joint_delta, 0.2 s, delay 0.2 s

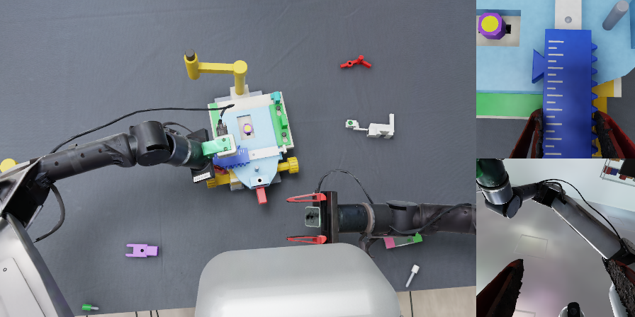R joints -4 122 -49 114 -26 9, 253 -72 238, 5 98 21, -98 10 -19, 63. L joints -25 145 -69 12 55 9, 414 69 117, 4 -50 -86, -100 -8 0, 40. Camera 169 47 1035, 26 -3 -97, -10 -99 0

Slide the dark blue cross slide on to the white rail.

R500500500500500500501 L498516494506504490495
